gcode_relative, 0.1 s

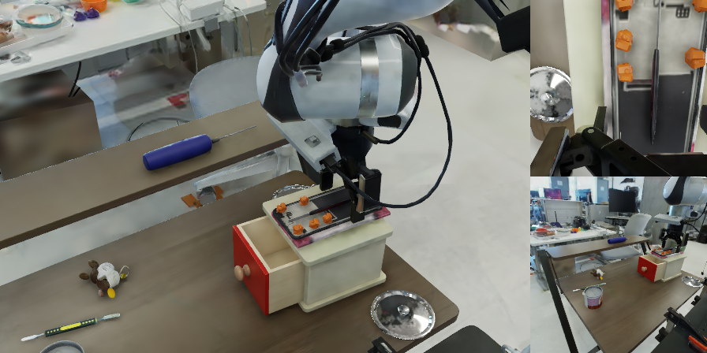R 581 -214 128, 0 0 -100, 100 -6 0, 86. Camera 23 259 732, 68 -41 -60, -51 -86 0

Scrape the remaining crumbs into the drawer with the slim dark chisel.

G91 G1 X-0.2 Y-0.5 Z1.9 A0.0 B0.0 C0.0 S85.5
